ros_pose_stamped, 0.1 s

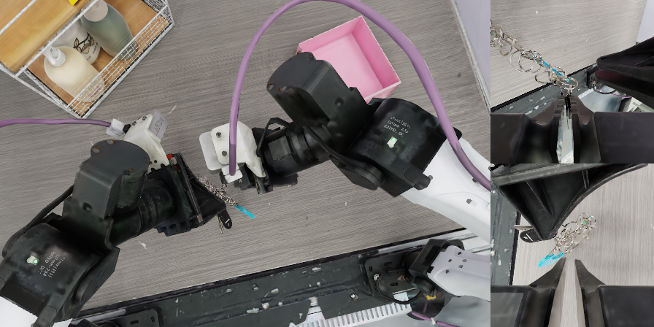R 218 0 237, -7 81 -58, 100 7 -1, 13. L 192 45 222, 25 -62 -74, -1 -77 64, 5. Camera 141 5 764, 18 -4 -98, -22 -98 0
right_pose: {position: {x: 0.2178, y: 0.0000, z: 0.2370}, orientation: {x: -0.608, y: -0.650, z: -0.306, w: 0.338}}
right_gripper: {position: 0.0126}
left_pose: {position: {x: 0.1922, y: 0.0454, z: 0.2223}, orientation: {x: 0.933, y: 0.039, z: 0.122, w: 0.338}}
left_gripper: {position: 0.0055}

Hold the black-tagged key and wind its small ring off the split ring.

right_pose: {position: {x: 0.2159, y: 0.0024, z: 0.2363}, orientation: {x: -0.626, y: -0.619, z: -0.332, w: 0.339}}
right_gripper: {position: 0.0124}
left_pose: {position: {x: 0.2022, y: 0.0402, z: 0.2316}, orientation: {x: 0.922, y: 0.093, z: 0.163, w: 0.338}}
left_gripper: {position: 0.0000}
